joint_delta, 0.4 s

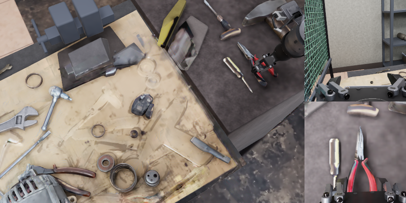R joints -84 -30 -2 99 120 -21 -8, 336 -564 21, 24 -2 -97, -12 -99 -1, 56. L joints 99 -61 -72 -136 -40 33 21, 421 320 250, 93 -27 -24, -28 -96 -2, 90. Camera 170 -22 846, 31 -24 -92, -61 -79 0

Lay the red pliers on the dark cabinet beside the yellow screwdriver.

R465518526488496507514517
